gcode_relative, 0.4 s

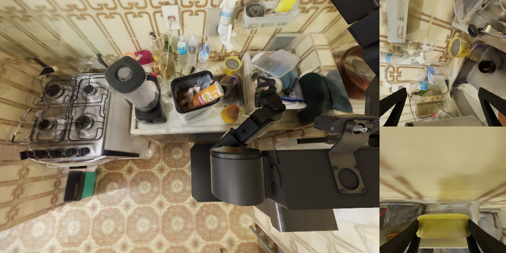R 723 -153 470, 70 2 -71, 1 -100 -1, 55. L 374 -38 275, 93 8 -37, -33 -32 -89, 98. Camera 43 313 822, 24 -1 -97, -2 -100 0

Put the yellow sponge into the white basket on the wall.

T1 G91 G1 X1.1 Y1.3 Z-15.9 A0.0 B0.0 C0.0 S45.3
T2 G91 G1 X0.0 Y0.0 Z0.0 A0.0 B0.0 C0.0 S98.8
